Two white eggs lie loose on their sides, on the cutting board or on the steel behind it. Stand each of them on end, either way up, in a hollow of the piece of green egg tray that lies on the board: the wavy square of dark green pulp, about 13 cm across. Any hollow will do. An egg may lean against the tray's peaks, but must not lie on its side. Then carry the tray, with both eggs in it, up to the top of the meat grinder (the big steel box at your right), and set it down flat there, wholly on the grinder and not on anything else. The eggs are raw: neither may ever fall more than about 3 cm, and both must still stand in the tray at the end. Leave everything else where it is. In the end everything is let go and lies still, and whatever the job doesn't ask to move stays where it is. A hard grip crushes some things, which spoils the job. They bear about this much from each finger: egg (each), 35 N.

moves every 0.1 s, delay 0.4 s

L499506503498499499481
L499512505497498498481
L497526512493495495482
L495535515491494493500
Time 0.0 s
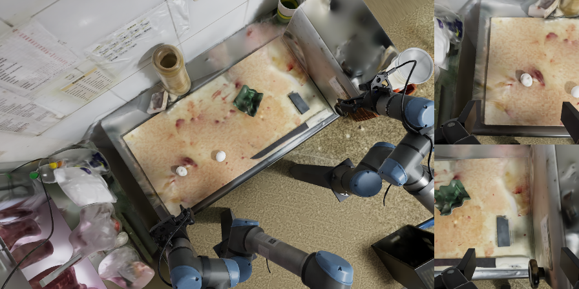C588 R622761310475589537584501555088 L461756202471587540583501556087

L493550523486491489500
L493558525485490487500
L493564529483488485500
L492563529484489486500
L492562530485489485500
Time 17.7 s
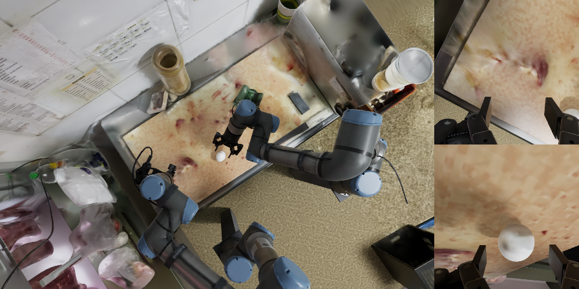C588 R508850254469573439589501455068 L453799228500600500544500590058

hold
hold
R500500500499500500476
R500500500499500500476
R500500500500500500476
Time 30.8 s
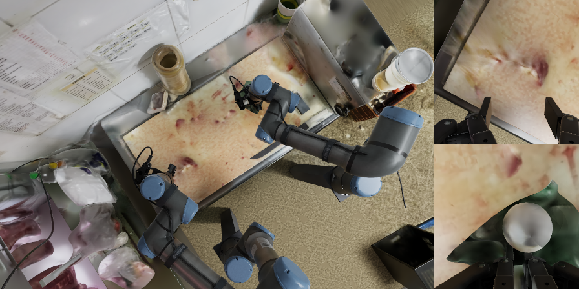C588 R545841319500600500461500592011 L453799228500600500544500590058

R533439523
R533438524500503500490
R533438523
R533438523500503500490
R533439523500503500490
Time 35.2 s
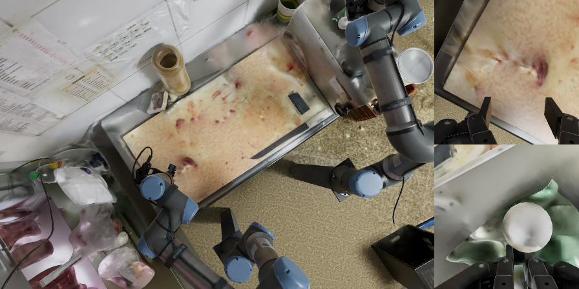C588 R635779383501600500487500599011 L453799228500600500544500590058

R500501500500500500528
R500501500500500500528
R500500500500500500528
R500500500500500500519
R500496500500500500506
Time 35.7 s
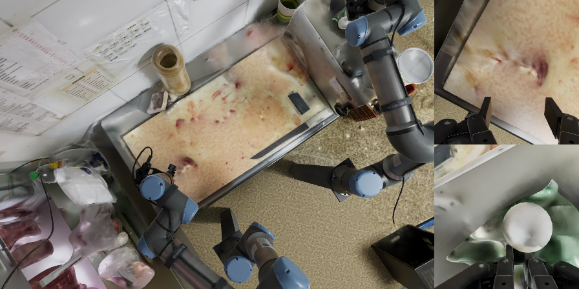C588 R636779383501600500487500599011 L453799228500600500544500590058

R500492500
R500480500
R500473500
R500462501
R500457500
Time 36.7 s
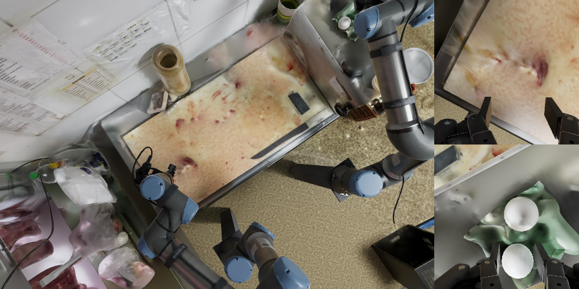C588 R636763383501600500487500599040 L453799228500600500544500590058

R500497501
R500500500
hold
hold
hold
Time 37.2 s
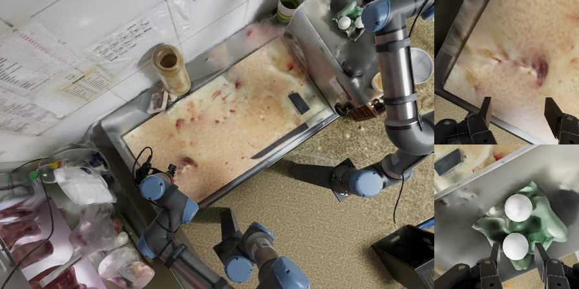C588 R636754383501600500487500599040 L453799228500600500544500590058

hold
hold
hold
hold
hold
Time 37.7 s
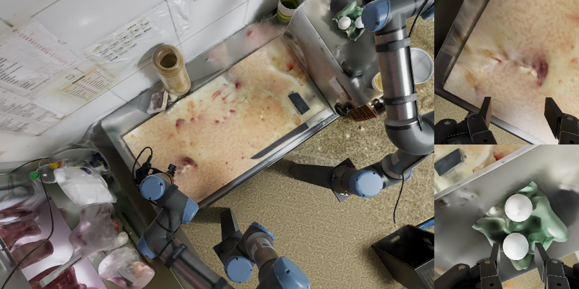C588 R636754383501600500487500599040 L453799228500600500544500590058

hold
hold
hold
hold
hold
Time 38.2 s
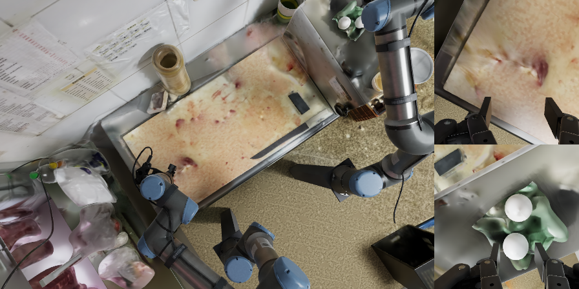C588 R636754383501600500487500599040 L453799228500600500544500590058

done
